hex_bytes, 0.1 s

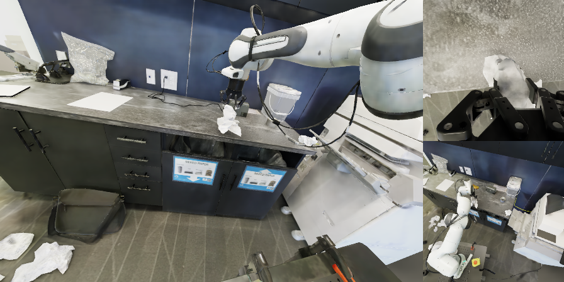R 140 243 720, -1 100 8, 99 2 -12, 45. Camera 380, 10 53 84, 98 -18 0

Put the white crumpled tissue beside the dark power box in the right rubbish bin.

8027FF807800800800F13
